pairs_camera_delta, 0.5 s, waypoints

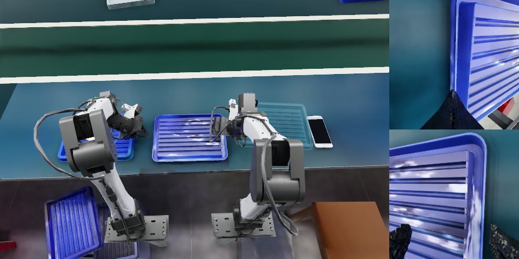R 106 5 895, -37 11 92, 92 18 35, 80. L -195 17 912, 57 31 76, 82 -30 -49, 0. Camera 846, -1 -50 -86

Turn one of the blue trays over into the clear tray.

R: position x=+1 y=+15 z=+25 rotation rx=+0.1 ry=+0.2 rz=-0.1 grip=+1 | L: position x=+3 y=+19 z=+26 rotation rx=-0.1 ry=-0.2 rz=+0.1
